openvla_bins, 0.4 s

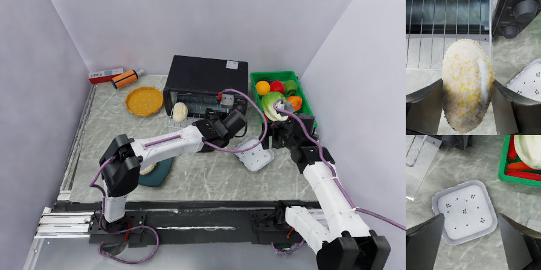R 259 2 804, -24 -36 90, 96 -22 16, 74. L 61 -37 820, 6 -44 90, 99 10 -2, 59. Camera 855, 2 -51 -86

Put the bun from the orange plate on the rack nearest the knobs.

128 128 128 128 128 128 216 132 108 147 128 128 128 163
